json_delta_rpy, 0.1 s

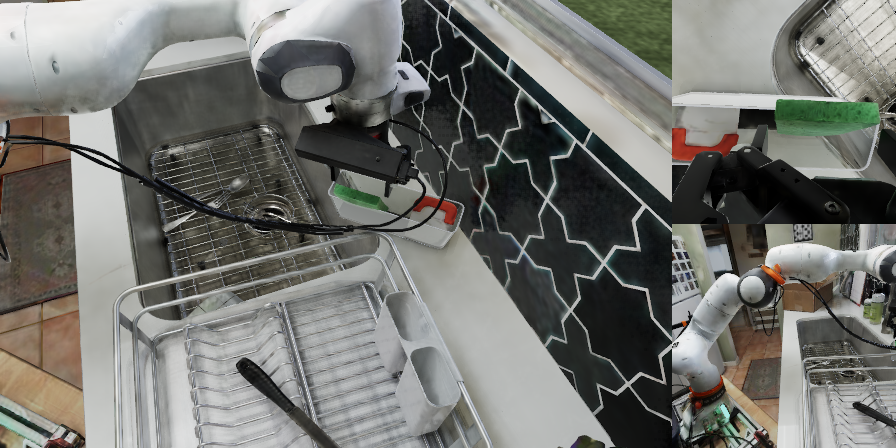R 552 -549 347, 10 0 -100, -2 100 0, 88. Camera 11 -739 920, 59 26 -76, 40 -92 0

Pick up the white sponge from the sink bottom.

{"arm": {"position": {"x": -1.7, "y": 0.2, "z": 9.4}, "rotation": {"roll": 0.1, "pitch": -0.8, "yaw": -0.1}}}
